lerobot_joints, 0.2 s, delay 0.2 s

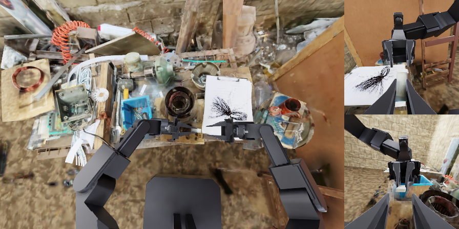R joints -48 27 46 -61 -17 69 -31, 477 -50 240, -5 100 3, 99 5 16, 33. L joints 54 -27 -65 63 25 -56 35, 478 11 230, -5 -100 2, -98 4 -20, 14. Camera 374 99 885, 25 1 -97, 4 -100 0
{"right_j1.pos": -48.3, "right_j2.pos": 26.6, "right_j3.pos": 46.4, "right_j4.pos": -61.4, "right_j5.pos": -17.4, "right_j6.pos": 69.2, "right_j7.pos": -31.3, "right_grip.pos": 33, "left_j1.pos": 54.0, "left_j2.pos": -26.7, "left_j3.pos": -64.5, "left_j4.pos": 62.9, "left_j5.pos": 24.6, "left_j6.pos": -55.6, "left_j7.pos": 34.5, "left_grip.pos": 14}

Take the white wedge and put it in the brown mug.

{"right_j1.pos": -48.2, "right_j2.pos": 24.5, "right_j3.pos": 46.6, "right_j4.pos": -60.4, "right_j5.pos": -17.3, "right_j6.pos": 69.1, "right_j7.pos": -30.5, "right_grip.pos": 34, "left_j1.pos": 54.1, "left_j2.pos": -26.7, "left_j3.pos": -64.5, "left_j4.pos": 62.8, "left_j5.pos": 24.6, "left_j6.pos": -55.6, "left_j7.pos": 34.6, "left_grip.pos": 0}
